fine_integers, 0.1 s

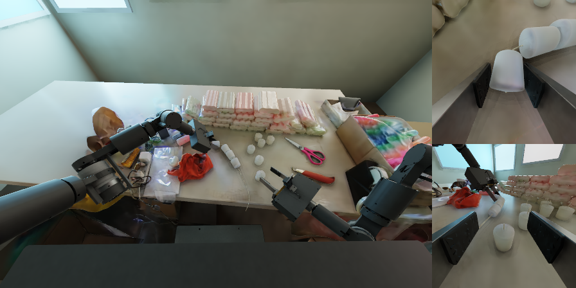R 396 -204 78, 76 63 -17, 64 -77 0, 62. L 605 15 21, 14 -63 -77, -97 -23 1, 39. Base. Head 0 52. Camera 150 1 613, 61 1 -79, -1 -100 -2
39624,-20383,7802,-19982,-7195,-16778,6236,60526,1520,2089,20420,-16200,7355,3863,0,0,0,2,9062

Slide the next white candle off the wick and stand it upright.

39672,-20458,8161,-19959,-7188,-16789,6238,60677,1836,2037,20481,-16170,7342,3500,-4,-9,1,0,9058
